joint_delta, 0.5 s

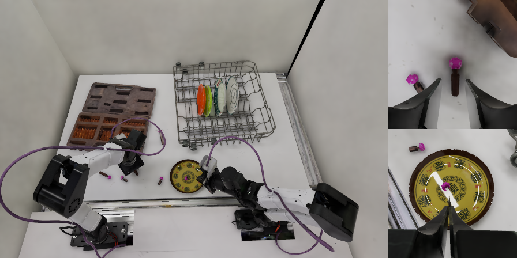R joints 54 55 4 26 0 0, 165 -81 64, 54 74 -41, 81 -59 0, 2. L joints -30 93 48 -36 -17 -61, 247 192 21, 28 19 -94, 54 -84 -1, 35. Camera -166 -9 984, 52 -7 -85, -10 -99 2

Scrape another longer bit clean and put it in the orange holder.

R500500500500500500498 L502512500516505511501
